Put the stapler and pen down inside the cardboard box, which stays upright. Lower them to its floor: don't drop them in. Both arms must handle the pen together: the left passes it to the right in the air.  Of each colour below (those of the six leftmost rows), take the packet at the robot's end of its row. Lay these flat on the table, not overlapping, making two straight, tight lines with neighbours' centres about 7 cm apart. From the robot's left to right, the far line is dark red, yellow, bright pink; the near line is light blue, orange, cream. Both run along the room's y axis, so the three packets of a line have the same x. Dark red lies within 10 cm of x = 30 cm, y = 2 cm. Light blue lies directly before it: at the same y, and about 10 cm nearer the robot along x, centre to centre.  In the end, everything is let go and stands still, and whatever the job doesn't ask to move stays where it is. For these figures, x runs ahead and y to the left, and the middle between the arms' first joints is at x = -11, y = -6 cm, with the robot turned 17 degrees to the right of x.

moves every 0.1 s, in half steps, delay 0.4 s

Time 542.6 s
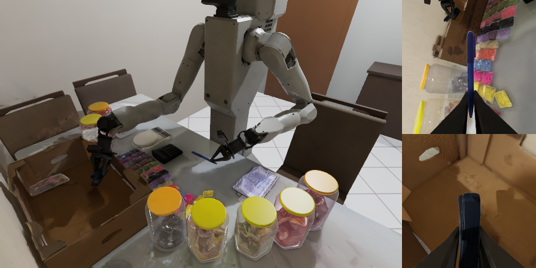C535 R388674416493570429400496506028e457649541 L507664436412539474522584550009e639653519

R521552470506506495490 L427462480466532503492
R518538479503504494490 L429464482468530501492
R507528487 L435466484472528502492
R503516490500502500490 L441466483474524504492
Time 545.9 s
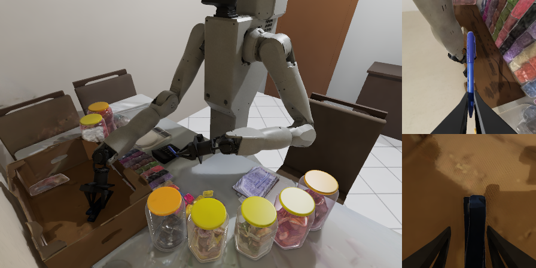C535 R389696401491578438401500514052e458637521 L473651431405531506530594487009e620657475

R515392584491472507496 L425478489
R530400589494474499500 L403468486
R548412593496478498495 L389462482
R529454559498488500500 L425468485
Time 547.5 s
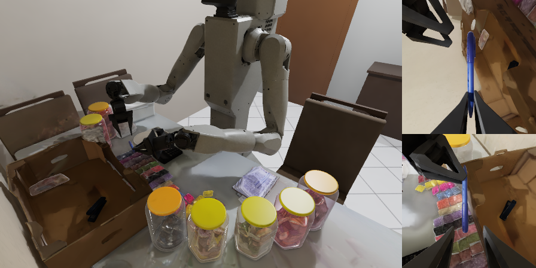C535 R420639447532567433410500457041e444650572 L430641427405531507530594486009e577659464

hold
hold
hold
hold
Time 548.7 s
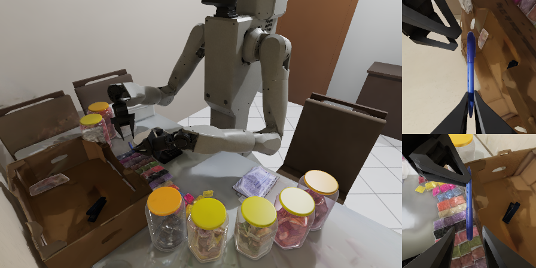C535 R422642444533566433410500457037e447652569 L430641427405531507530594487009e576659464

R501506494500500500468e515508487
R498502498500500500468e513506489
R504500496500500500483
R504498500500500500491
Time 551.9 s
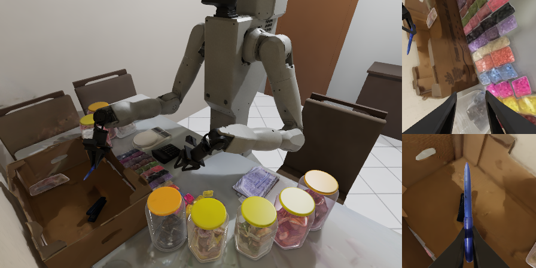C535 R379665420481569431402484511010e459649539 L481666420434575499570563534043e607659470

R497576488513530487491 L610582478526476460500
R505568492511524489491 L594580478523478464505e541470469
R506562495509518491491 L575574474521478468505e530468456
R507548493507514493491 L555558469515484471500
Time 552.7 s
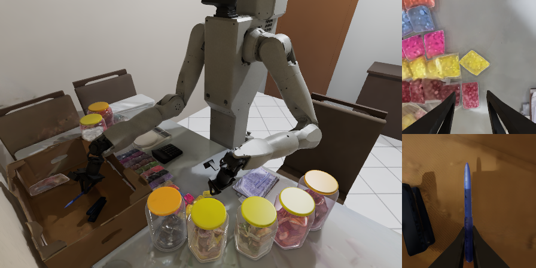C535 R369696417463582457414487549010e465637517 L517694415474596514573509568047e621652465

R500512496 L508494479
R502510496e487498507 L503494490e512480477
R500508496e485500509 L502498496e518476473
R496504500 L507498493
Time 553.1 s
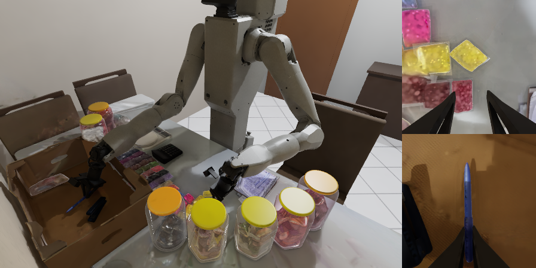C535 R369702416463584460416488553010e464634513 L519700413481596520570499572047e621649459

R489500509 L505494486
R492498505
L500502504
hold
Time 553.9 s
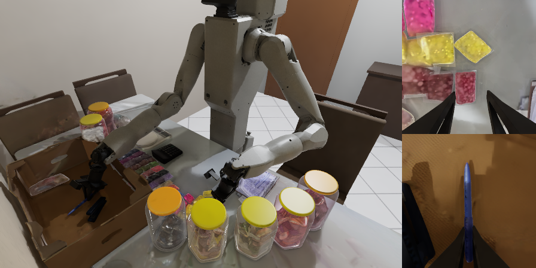C535 R371704415464584460416489553010e463634514 L520700411482597519569498572047e623646456

hold
R498498502500500500523 L498508500
R498498500500500500523 L494516499500498500500
R504476502496496500521 L494522501
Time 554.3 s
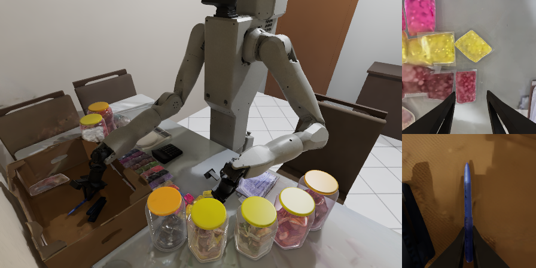C535 R371704415463584460416489553010e463634514 L520699411482597519569499573047e623646455

R510454503490490501507 L496524502500498500500e503494494
R513426509482486504508 L495526506e503492492
R522418520478482504506 L500522502
R529408531476478504510e504566591 L505520492
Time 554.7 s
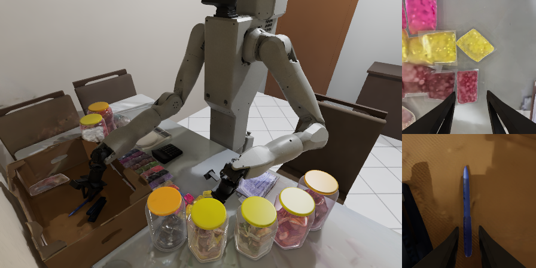C535 R371703415464584459415489552030e463635515 L520700410482597518568499573047e623646455

R533398535474478504508e496558594 L501520494
R531394541471478506511 L500514500500500500469
R532394543471478506508 L500506500500500500469
R535406535476478504509 L500504504500500500482
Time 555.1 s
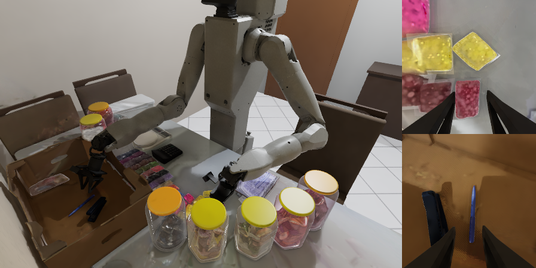C535 R376683415470574440409496541042e466645527 L519706411481596519567499574047e623646455

R532420529478480504506 L500504504500502500484e503494492
R524438522484486503506 L500504504500502500484e503492490
R521450516488490503500 L499504506500502500484
R515468511492492501500 L504502500
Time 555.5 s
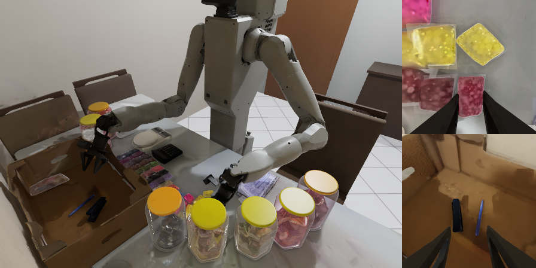C535 R382664421478561424404500528053e466653540 L519707410481597518567500574033e623646455

R511478507494494499500 L502502502
R504492504e510504497
Re511502493
hold
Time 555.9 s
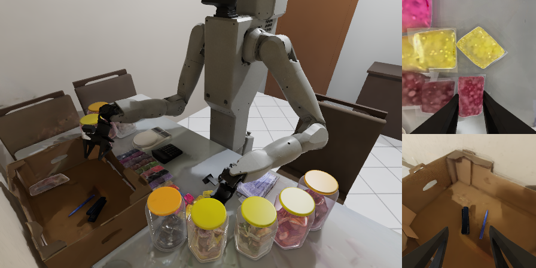C535 R388650425485551415401500517059e465656547 L518707410481597518567500574033e623645454

R510500495
R508500497
hold
hold
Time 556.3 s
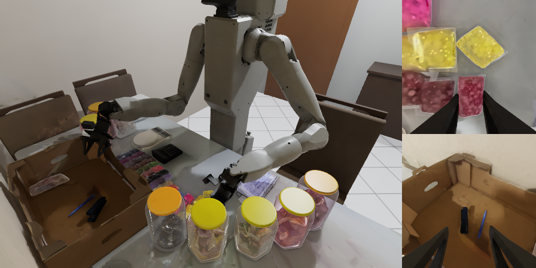C535 R386649427485550415401500517059e465656548 L518707410480597517567500574033e623645454

hold
hold
hold
hold
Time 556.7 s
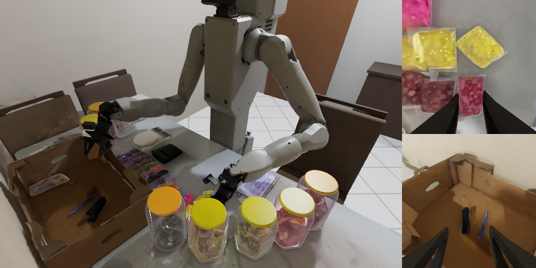C535 R387649426486550415401500516059e466656547 L518707410481597517568500574033e623645454

L500474504500494500490
L499450510502488500490
L498442548500480500490
L491444578498474502490
L491472606500478502490
L494500610502480500490e526516550
L492510592502482500490
L492510572502486502490
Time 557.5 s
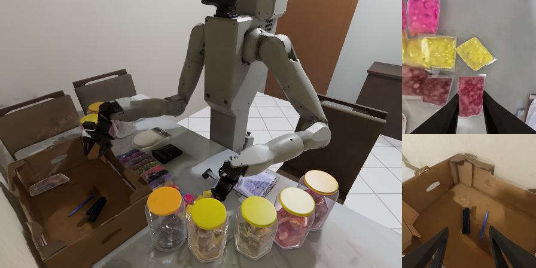C535 R387649426486550415401500516059e466656547 L518699415480597515558499581033e626645456

L492516545500490502490
L493520530e491528551
L495520516e488528549
L493520515
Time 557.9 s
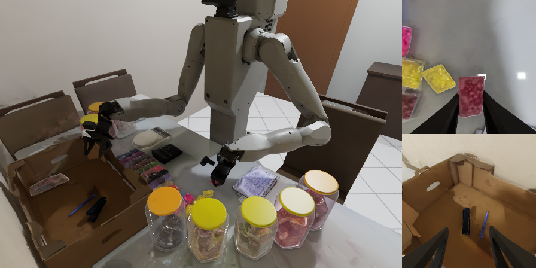C535 R387649426486550415401500516059e466656547 L518700437479597514546497589033e631648465

L495516514
L498512502
L496508496498498502504e487518531
L496506496e485520535
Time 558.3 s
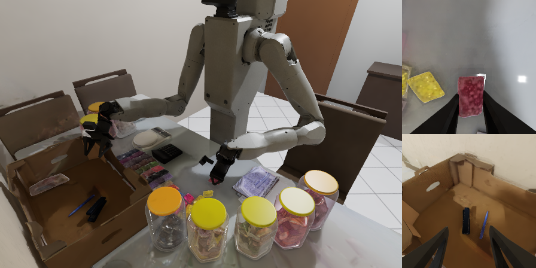C535 R387649426486550415401500516059e466656547 L516703442477597512544499590033e630652473

L494504505
L495500510
L498496498
L498496496
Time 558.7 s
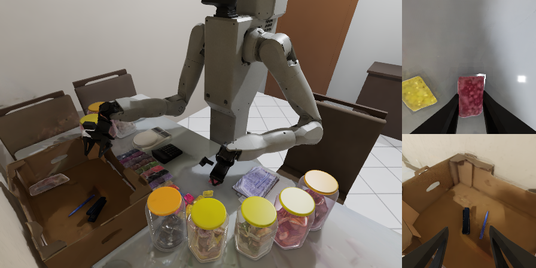C535 R387649426486550415401500516059e466656547 L517706440478597510543501590033e629654476

L498496496
L500496496
L498496498
hold
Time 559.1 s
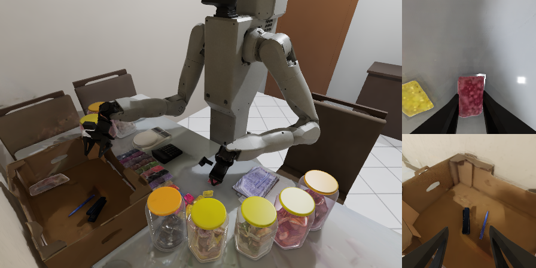C535 R387649426486550415401500516059e466656547 L516707443477597512543499590033e628655479

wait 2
L500500502500500500517
L500500500500500500517
L500472498500500500512
L498446498e497498494
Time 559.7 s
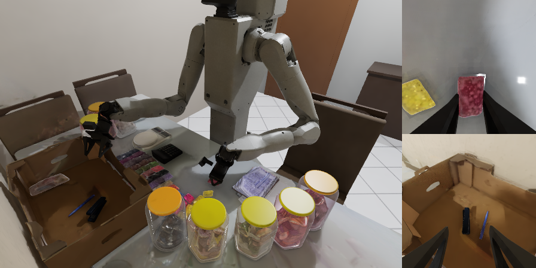C535 R387649426486550415401500516059e466656547 L516707442477597511543499590033e628655479

L490440479499488506500e487508509
L477448460499474512500
L469476459502462518500
L466498457504456520500
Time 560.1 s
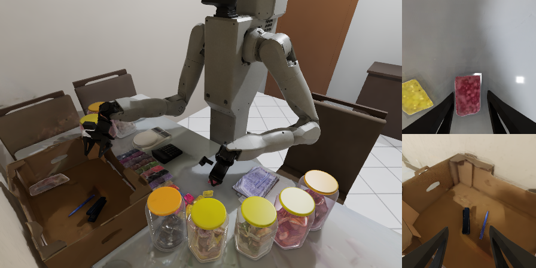C535 R387649426486550415401500516059e466656547 L517703444478597514544497590048e627655479

L469516465506458519500e427550600
L472522471509462517500e415546605
L476520478507466515500e417540599
L477520482505468514500e420532593
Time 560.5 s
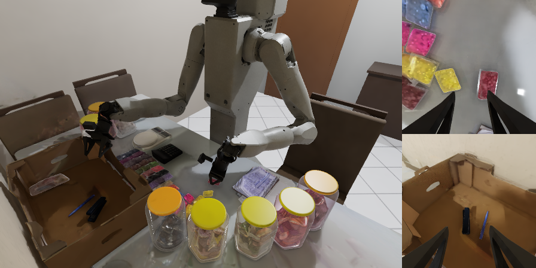C535 R387649426486550415401500516059e466656547 L512694431465593505521503598048e622659485

L485518487503476510500e431522576
L488514497503484508500e442516561
L490508505502492504500
L495504506
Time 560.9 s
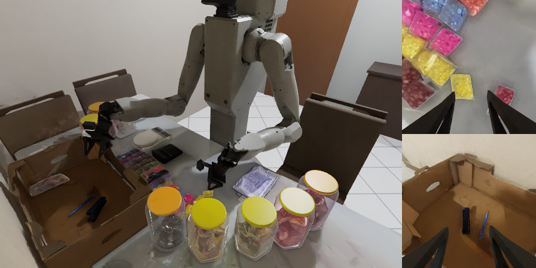C535 R387649426486550415401500516059e466656547 L508697426456590500501501600048e610665499

L502502496
L505502494
L502502496
hold
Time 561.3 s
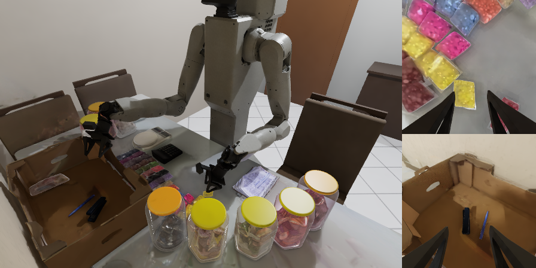C535 R387649426486550415401500516059e466656547 L506698427452588498494498600048e602668508

hold
hold
L504508496
L507516493
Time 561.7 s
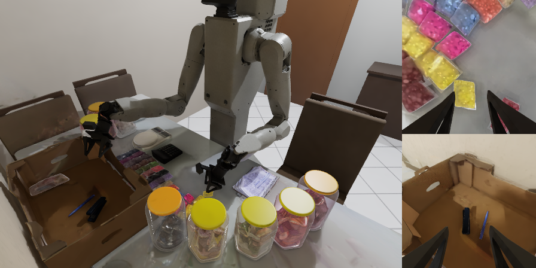C535 R387649426486550415401500516059e466656547 L506698426453588498493499600048e602668508

L507522493e470504525
L504522496502498500500e461506535
L493522507
L487522515
L495522506
L498522504e470502525
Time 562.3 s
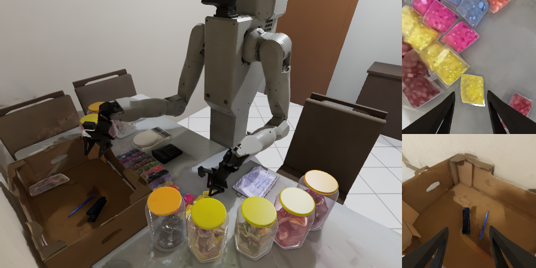C535 R387649426486550415401500516059e466656547 L510702421455589494491502600048e600668510

L498514504500500500472e468502525
L491506509502500502472
L489502515506502503483
L493502511504502502483
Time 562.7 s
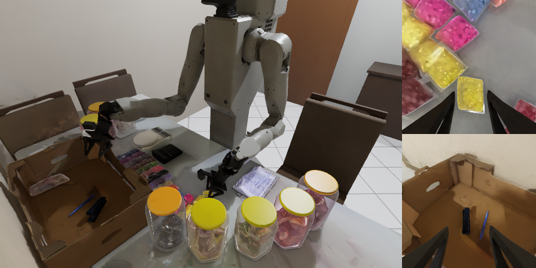C535 R387649426486550415401500516059e466656547 L509706423454589496492500600048e596668513

L495504510504502502483
L495504510
L497504508
L497504506
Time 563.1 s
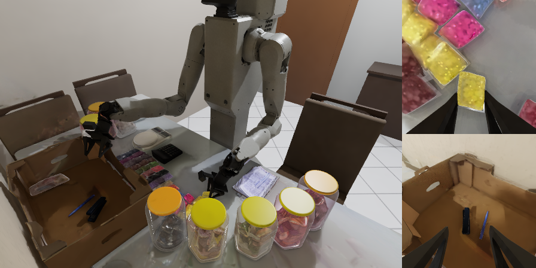C535 R387649426486550415401500516059e466656547 L509707422454589494491502600038e593669516

L497502506
L497502506
L497480510502512500490
L497458512502522500490
L492442521496534500490
L494434522490538499490
L488452543492540501490
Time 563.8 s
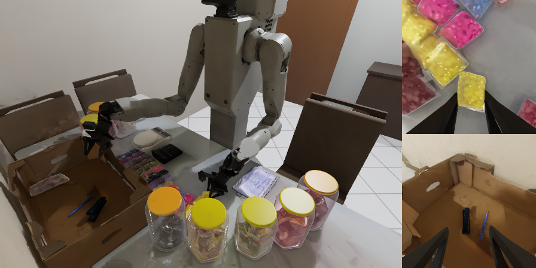C535 R387649426486550415401500516059e466656547 L508706424453588497493500600038e594669515

L480478565494540501490
L483496557494532501490e542492474
L490506545496526500490e545490468
L503514514492514499490
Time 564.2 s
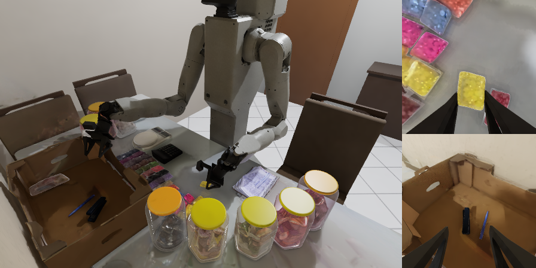C535 R387649426486550415401500516059e466656547 L506698435455588513522497597038e601668508

L502518496492504499490
L496520504e517496491
L493520507e517496491
L500514496
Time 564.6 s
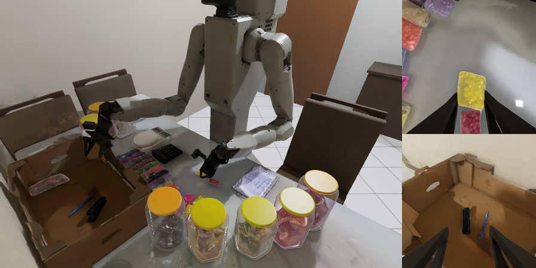C535 R387649426486550415401500516059e466656547 L503699448458588523542497591038e607667505

L504510480492496499490
L499506484494498501504
L499504488
L499500488e509498491
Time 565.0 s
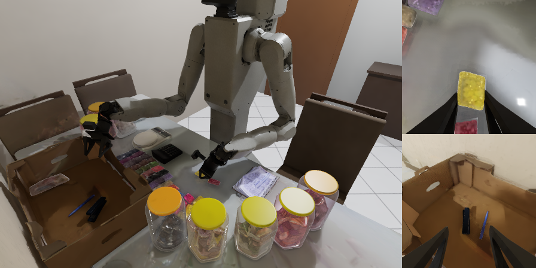C535 R387649426486550415401500516059e466656547 L501704451458588524544496590038e609666504

L497496488494498501500e509498489
L499492486494498501500
L499492484494496501500
L497492484494496501500
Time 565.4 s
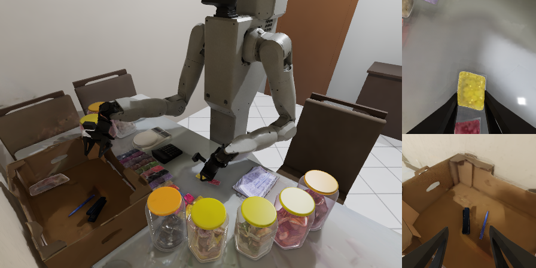C535 R387649426486550415401500516059e466656547 L502706450458588523543497590038e610666504

L497492484496496502500
L499494492
L501496494
L500498496
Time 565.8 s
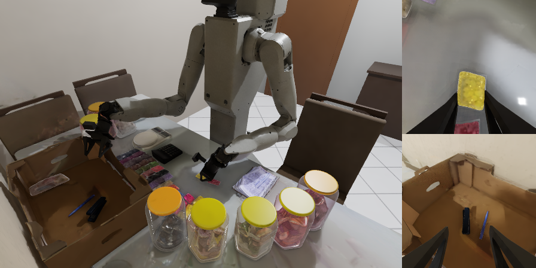C535 R387649426486550415401500516059e466656547 L502707450458588523543497590038e611666503

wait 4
L500500500498500500517
L500500500500500500517
L500476500500500500512
L500454500
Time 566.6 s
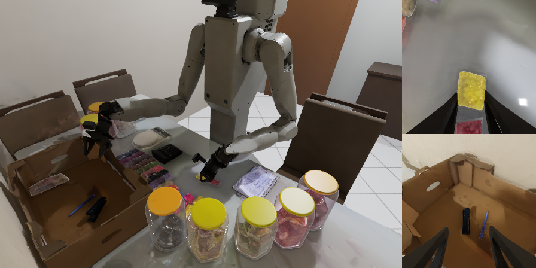C535 R387649426486550415401500516059e466656547 L502706450458588522542498591038e611666503

L486442477498510498500e504492428
L474444454494518495500e492486387
L458464408489530493500
L446486383487538491500
